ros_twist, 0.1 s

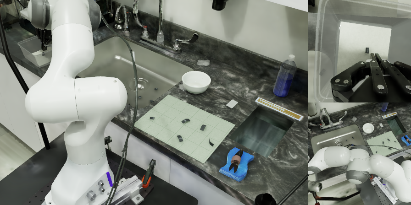R 396 667 40, -26 15 -96, 9 99 13, 7. Camera -439 -544 830, 64 44 -63, 57 -82 1

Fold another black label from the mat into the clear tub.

twist: {linear: {x: 0.006, y: -0.032, z: 0.057}, angular: {x: 0.00, y: 0.00, z: 0.00}}
gripper: {position: 0.018}
